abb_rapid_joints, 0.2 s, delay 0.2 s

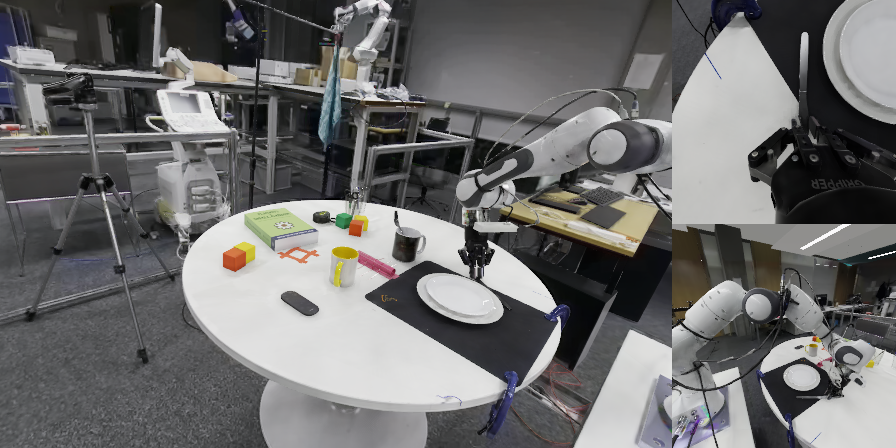R joints -20 54 -3 -80 5 110 3, 566 -220 17, -36 20 -91, 47 88 0, 20. Camera 172 861 576, 65 -66 -38, -67 -73 11
MoveAbsJ [-20.0,54.2,-2.8,-80.4,5.0,110.0,3.2], vmax, fine, tool0;
g_MoveTo 20.2;

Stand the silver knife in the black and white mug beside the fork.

MoveAbsJ [-20.0,53.6,-2.8,-81.1,4.9,110.0,3.2], vmax, fine, tool0;
g_MoveTo 0.2;
